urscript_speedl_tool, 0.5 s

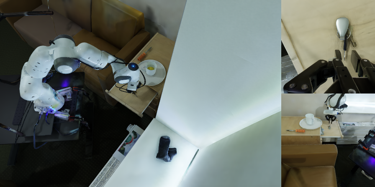R -64 1299 684, -3 100 -1, 82 3 57, 25. Camera 1354, -1 89 46, 100 1 0

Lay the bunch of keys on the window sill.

speedl(in_tool([0.004, -0.001, 0.042, 0.00, 0.00, 0.00]), a=5)
rq_move(183)
